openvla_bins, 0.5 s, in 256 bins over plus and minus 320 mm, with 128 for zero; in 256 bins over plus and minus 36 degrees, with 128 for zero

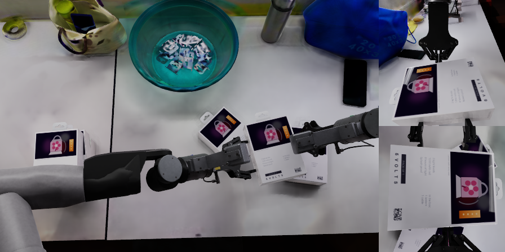R 289 44 886, -40 21 89, -21 -97 14, 0. L 154 82 887, 81 -8 59, 22 96 -17, 70. Camera 1021, 0 -32 -95

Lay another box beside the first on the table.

117 129 132 128 125 112 0 118 132 130 129 126 110 255
